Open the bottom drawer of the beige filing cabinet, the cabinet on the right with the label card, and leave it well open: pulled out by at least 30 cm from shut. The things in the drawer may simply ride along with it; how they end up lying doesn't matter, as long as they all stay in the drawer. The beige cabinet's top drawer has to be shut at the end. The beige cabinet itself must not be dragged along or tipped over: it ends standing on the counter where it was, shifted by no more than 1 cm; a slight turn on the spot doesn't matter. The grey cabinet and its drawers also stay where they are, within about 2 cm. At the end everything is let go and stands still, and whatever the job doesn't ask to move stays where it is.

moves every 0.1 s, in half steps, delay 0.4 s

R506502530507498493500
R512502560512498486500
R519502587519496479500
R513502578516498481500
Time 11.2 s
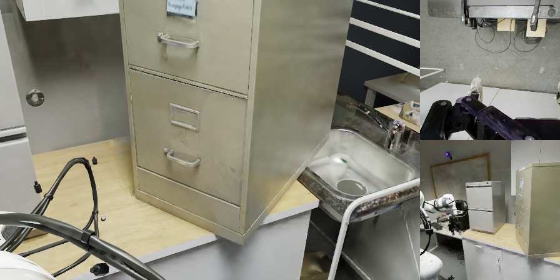C529 R442646346530595501413528460081e501562257

R511500585516498481500
R509498594519498479500
R512496604523496477500
R507496583517498483500
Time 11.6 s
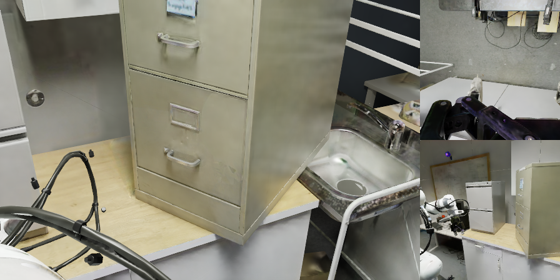C529 R445647353537593508416537461081e498561260

R508498585517496483500
R511496592519496482500
R514496603524494478500
R507496583517496483500
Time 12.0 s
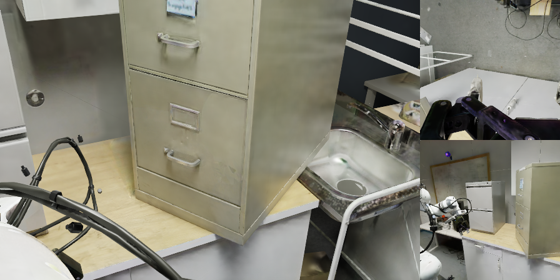C529 R448648365545587517421548463081e494560266

R506498586517496483500
R508496592519494482500
R512496604522494480500
R507498583517494483500
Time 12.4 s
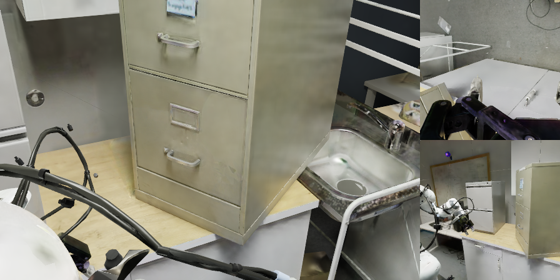C529 R451648377553581526427559466081e490559272

R506500586516494484500
R508500592517492483500
R512498604521490481500
R508500585517494486500
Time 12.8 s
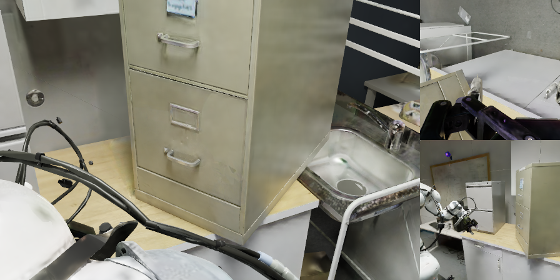C529 R454648388560572534434569470081e487558280

R508502587517492486500
R507498593519490485500
R511496602521488481500
R507500583515492487500
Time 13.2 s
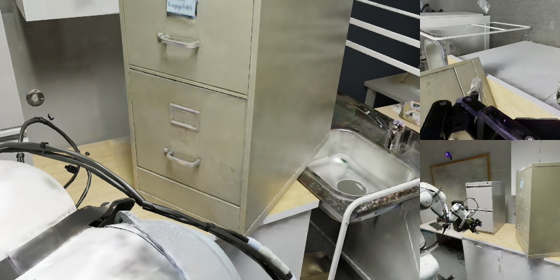C529 R457649400565563542442577474081e485559288

R509502586514490485500
R511500592516490484500
R515498605518488480500
R513500584514490485500
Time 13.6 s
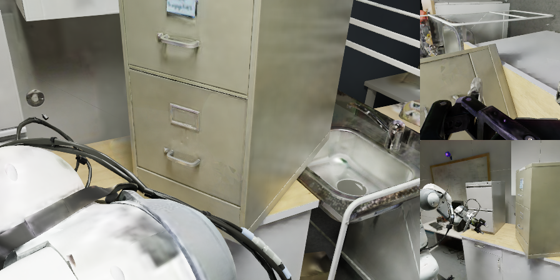C529 R459649412568553551451584478081e484560296

R516500586514490485500
R517498591516490481500
R521494600518486480500
R519496582513490484500
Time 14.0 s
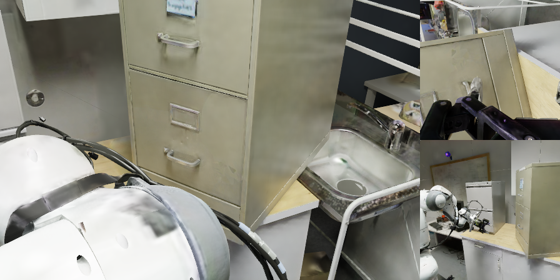C529 R461649424569543559460590482081e483562304

R520498584513490484500
R520496591515488482500
R522494602517486479500
R520498581513490484500
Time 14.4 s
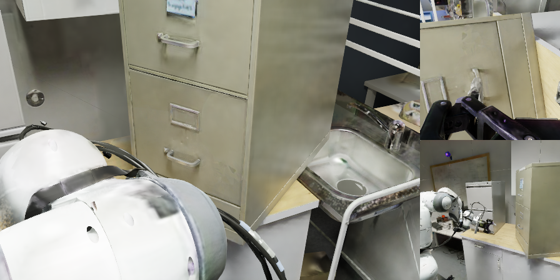C529 R464650435568532566469594486081e482564312

R523500584513488484500
R522498590513486481500
R524494600515482480500
R520498581511486485500
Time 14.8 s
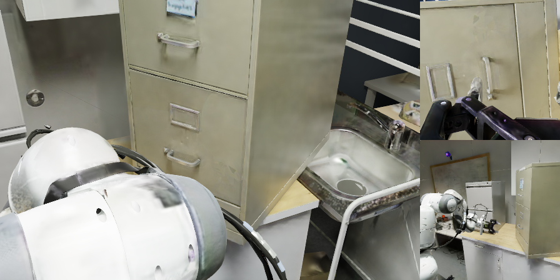C529 R468650447566522572479597490081e482567319

R523500584510486486500
R522500590509482484500
R523498596509480481500
R521502583507484485500
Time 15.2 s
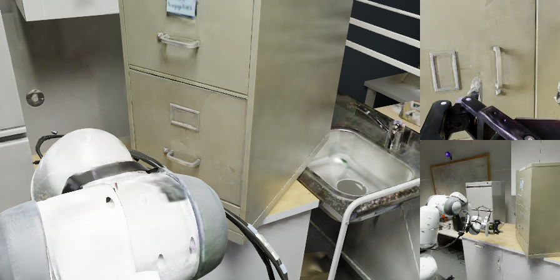C529 R471650458562511578489599495081e483571325

R521504576504488492500
R515504567500492497500
R514500561
R512498555
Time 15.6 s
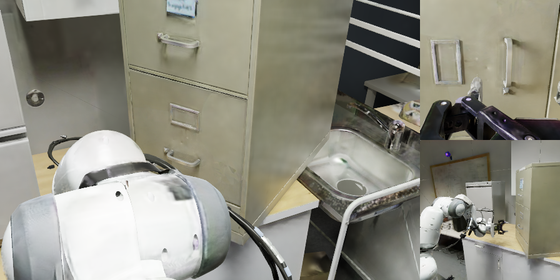C529 R476649469556501583499600499081e484574331

R510498549
R508498543
R506500540
R506500537
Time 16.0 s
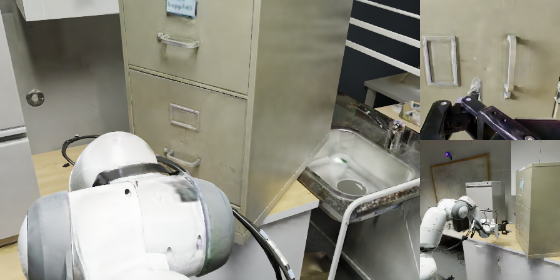C529 R479650476555500584500600500081e485577335

R506498537
R508498536
R506498533
R504498527
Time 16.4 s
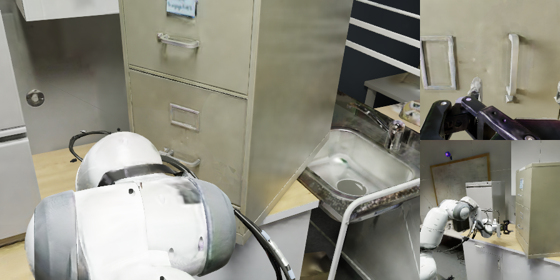C529 R480650479555500584499600500081e485579337

R501498522
R498498518
R499498516
R499498516
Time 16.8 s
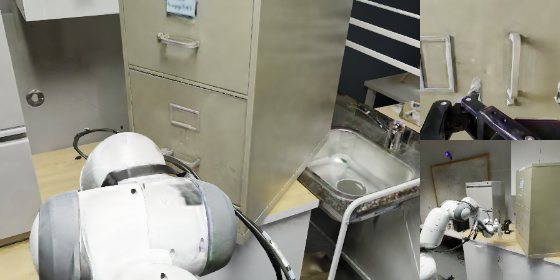C529 R481650481555500584499600500081e485580338

R500498514
R501498509
R501500504
hold
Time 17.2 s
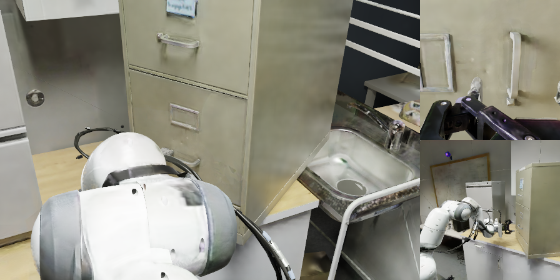C529 R481650482554500584499600500081e485580339

hold
hold
hold
hold
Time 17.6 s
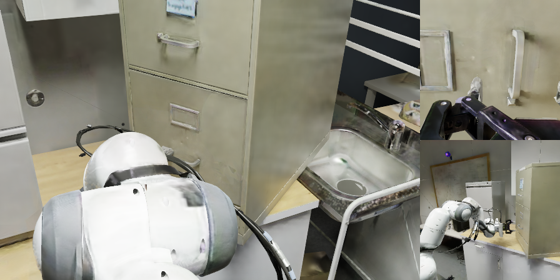C529 R481650484553500585500600499081e486581339

R523502516501500502481
R547506536501500502481
R560508544501500502483
R547510536501500502460
R525508522501500502460
R502506510502500503460
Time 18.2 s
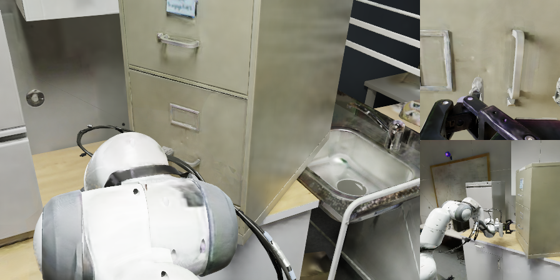C529 R483650485553500585501600499070e486581340

R493502505502498503460
R491500501502498503460
R493498500504500502464
R494498499504500502472
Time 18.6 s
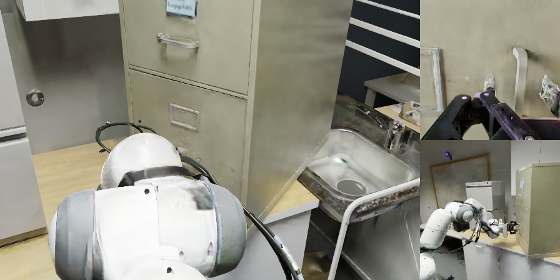C529 R490651489553501584501600499044e488583342

R497500500504500502481
R499504498501500502489
R499504498501500502489
R499504498501500502489
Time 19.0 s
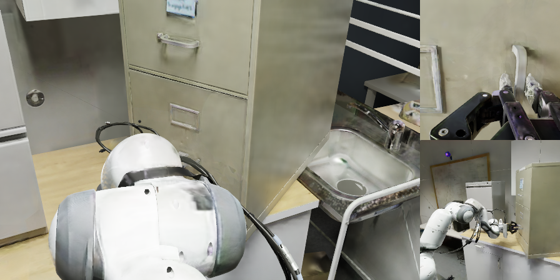C529 R489651490553500585501600499011e488583342

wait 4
R483504473
R468504447
R450504422
R450504422
R439504403
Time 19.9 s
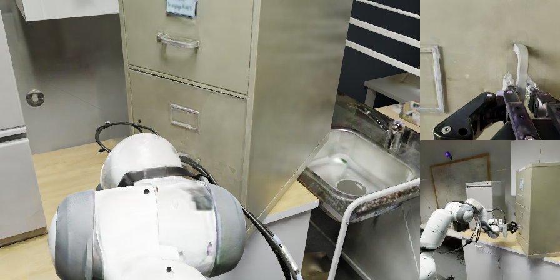C529 R489651490553500585500600500011e488583342

R432504389
R423504376
R433504391
R430504386
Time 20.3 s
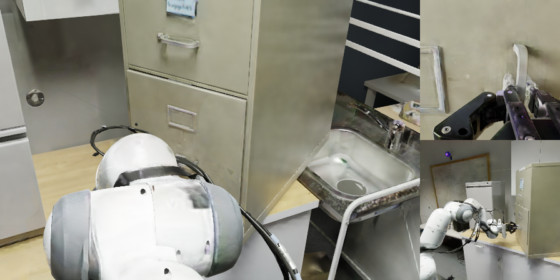C529 R486651486553499585500600502011e487581340

R428504384
R424504378
R437504396
R433504391
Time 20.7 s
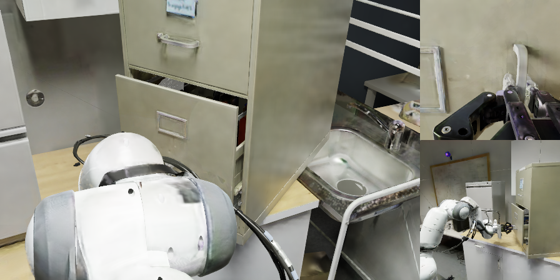C529 R480651476553498585500600502011e485577335

R430504386
R425504379
R437504396
R433504391
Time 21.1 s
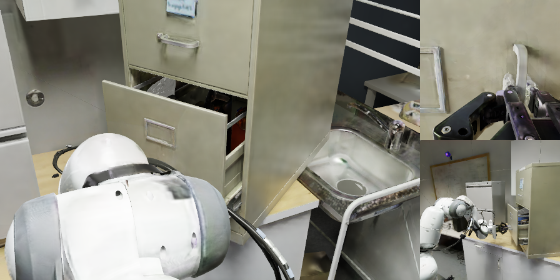C529 R474651466553498585500600502011e483574330

R431504387
R425504379
R437504396
R433502391
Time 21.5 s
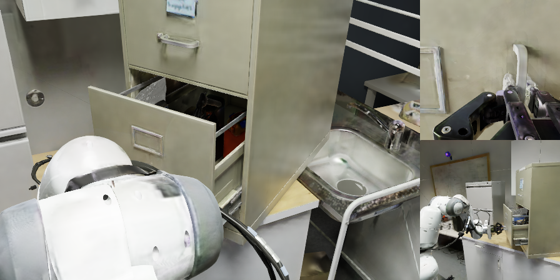C529 R468651457554499584500600502011e481571326

R431502387
R428502380
R439502399
R435502394
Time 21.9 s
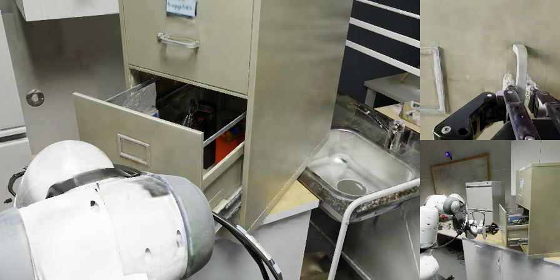C529 R462651447554499584499600502011e479569321

R433502391
R430502383
R440502400
R441502402
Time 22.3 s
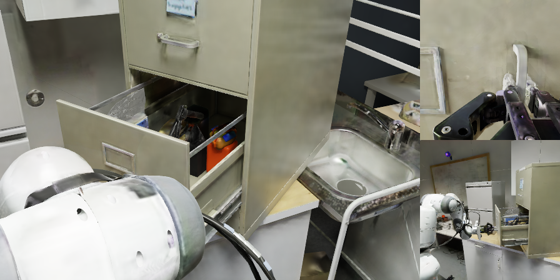C529 R455651437554499584499600502011e477567317

R445502407
R449502414
R453502418
R456502423
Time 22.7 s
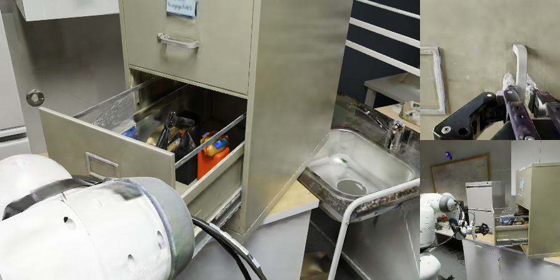C529 R449651427554499584499600502011e476566314

R461502430
R464502438
R469502446
R477502457
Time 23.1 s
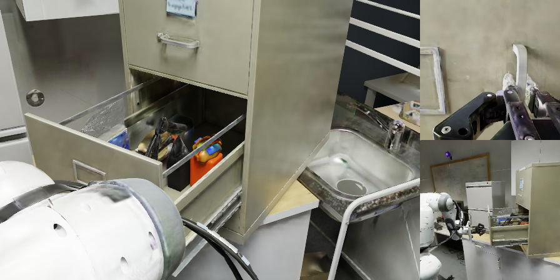C529 R445651421554499584499600502011e475566311

R484502467
R488502476
R492502481
R492502481
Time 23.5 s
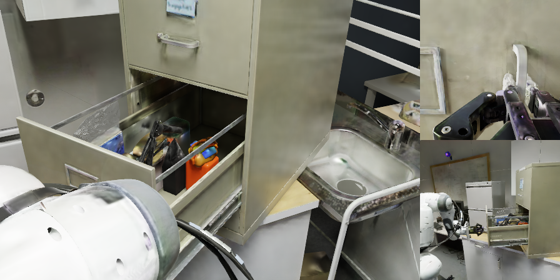C529 R443651418554499584499600502011e474565310

R492502481
R492502481
R492502481
R492502481
R492502481
R492502481
R492502481
R492502481
R492502481
R492502481
R492502481
R492502481
R492502481
R492502481496498498521
R492502481496498498521
R492502481496498498521
R504498485498500497513
R518494495498504497505
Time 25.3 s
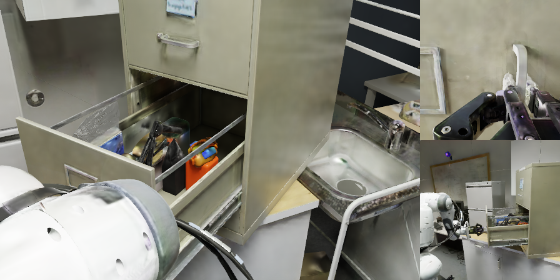C529 R443651418554499584499600502011e474565310

R524490500499506498500
R521490502
R515490504
R510496503
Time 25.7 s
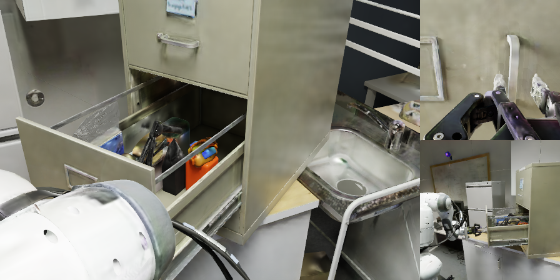C529 R439652415551500586499600500032e474565309

R504500502
hold
hold
R488500486500500500540
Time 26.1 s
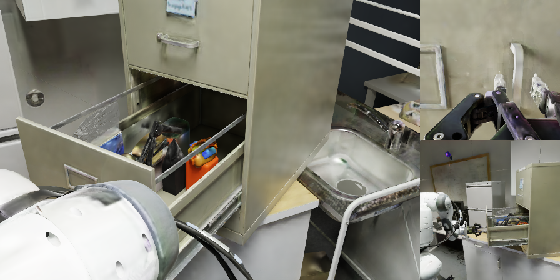C529 R442651415553500585500600500032e474565308

R480498472500500500540
R472496463500500500540
R470492460502498499539
R474486462503500498531
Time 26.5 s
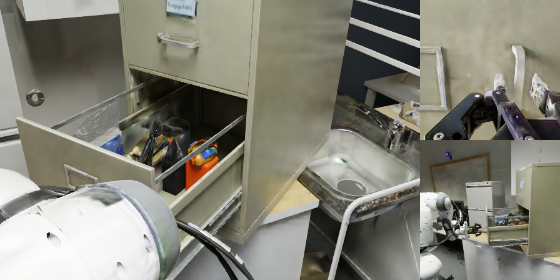C529 R442651415553500585500600500034e474565308

R481486467503500498523
R485486472503500498515
R487486475505500497507
R487486475505502497500
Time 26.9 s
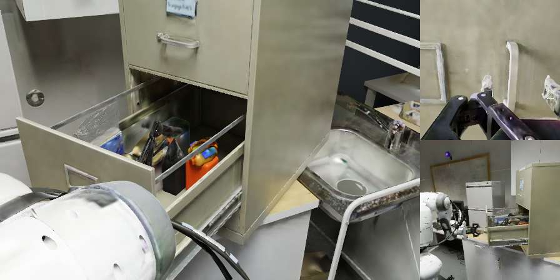C529 R439651411553502585499600498066e474564307

R487488475
R489488478
R491488484
R494490487
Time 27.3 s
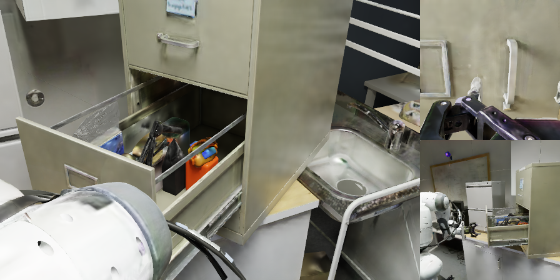C529 R437651408553502585499600498081e473564306

R496490491
R496490491
R494492492
R495496493
